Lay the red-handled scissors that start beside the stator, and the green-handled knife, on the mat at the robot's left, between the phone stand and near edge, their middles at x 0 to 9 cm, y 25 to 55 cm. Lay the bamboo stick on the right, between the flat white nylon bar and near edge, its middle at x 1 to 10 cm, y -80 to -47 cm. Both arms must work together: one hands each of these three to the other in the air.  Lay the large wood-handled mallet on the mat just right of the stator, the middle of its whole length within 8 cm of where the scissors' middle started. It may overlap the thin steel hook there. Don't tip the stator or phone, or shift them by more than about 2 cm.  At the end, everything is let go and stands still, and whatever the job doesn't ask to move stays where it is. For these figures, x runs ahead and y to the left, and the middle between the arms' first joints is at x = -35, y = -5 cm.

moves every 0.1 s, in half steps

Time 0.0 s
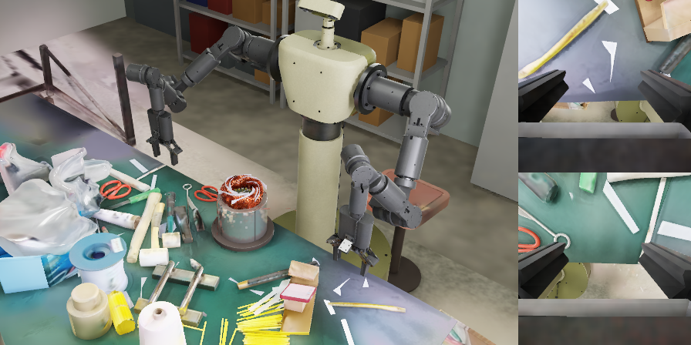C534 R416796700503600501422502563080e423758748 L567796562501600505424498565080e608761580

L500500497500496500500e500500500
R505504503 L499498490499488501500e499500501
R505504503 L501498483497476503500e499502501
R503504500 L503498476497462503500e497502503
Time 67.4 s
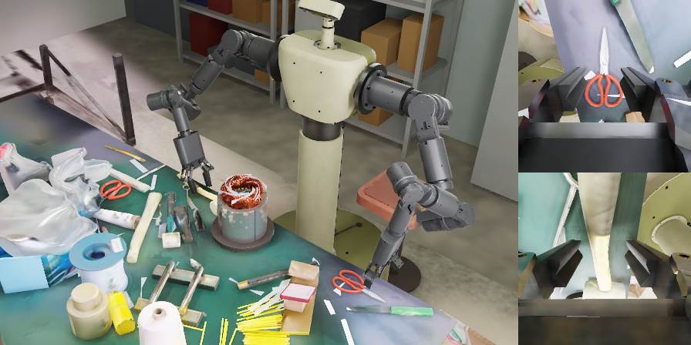C534 R450810678525593471575501567053e434772758 L582800554485598514436501423042e643756574

R500478500
R500474500
R500474500
R500474500e481482493
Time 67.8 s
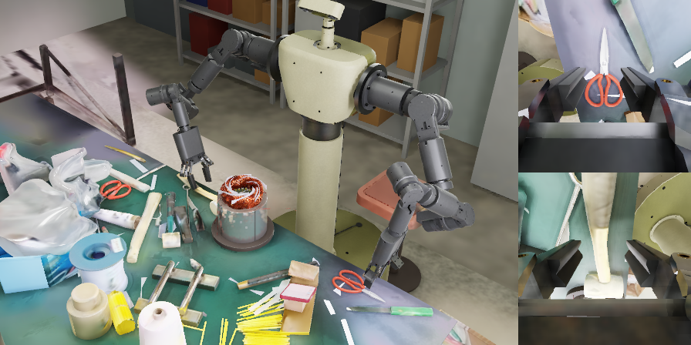C534 R450805678525593471575501567053e432770756 L582800554485598514436501423042e643756574

R500474500e479480495
R497476500
R499476499
R500476500
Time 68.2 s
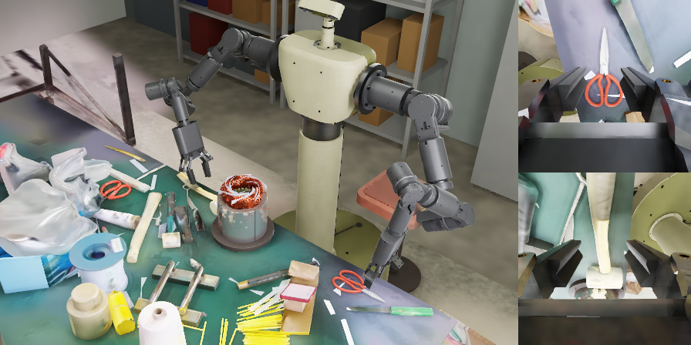C534 R450800678525593471575501567053e429767754 L582800554485598514436501423042e643756574

R500486500
hold
hold
hold
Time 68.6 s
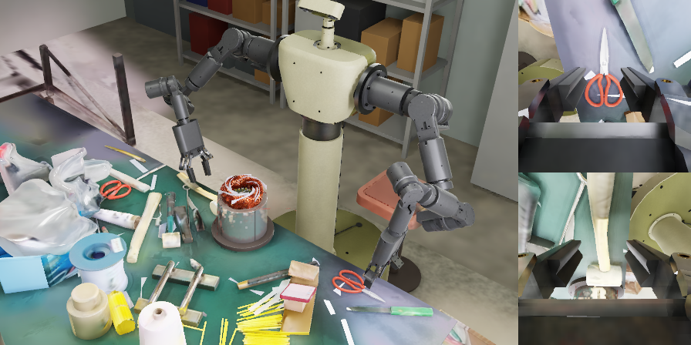C534 R450799678525593471574501567053e429766753 L582800554485598514436501423042e643756574

hold
hold
hold
hold
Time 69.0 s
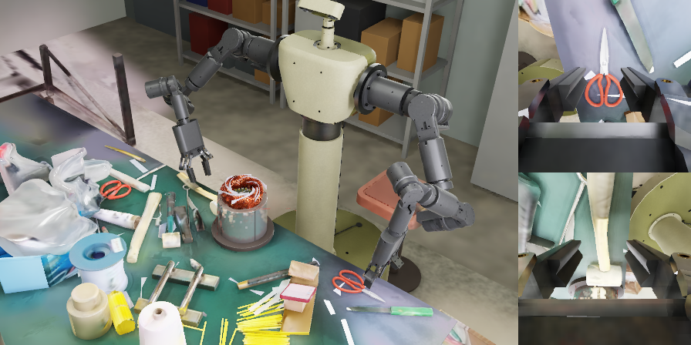C534 R450799678525593471574501567053e429766753 L582800554485598514436501423042e643756574

hold
hold
hold
hold
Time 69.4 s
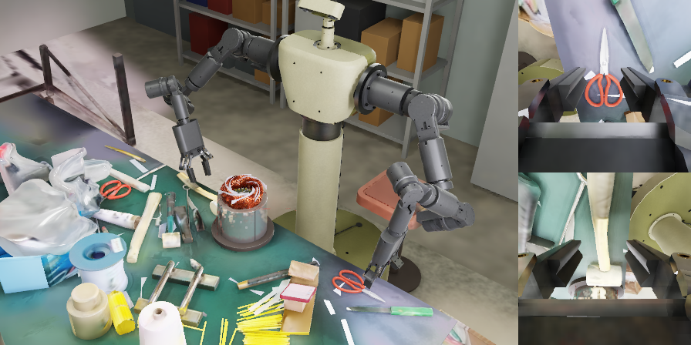C534 R450799678525593471574501567053e429766753 L582800554485598514436501423042e643756574

hold
hold
hold
hold
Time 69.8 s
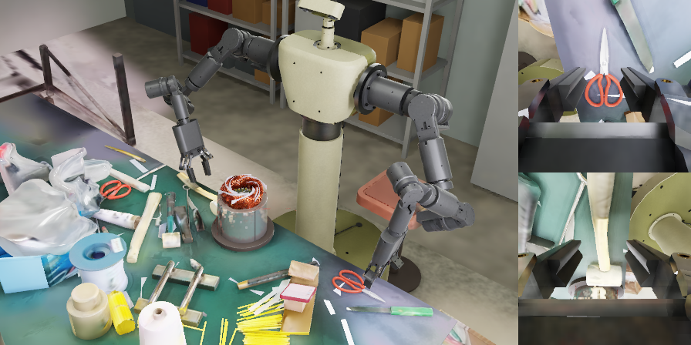C534 R450799678525593471574501567053e429766753 L582800554485598514436501423042e643756574

done
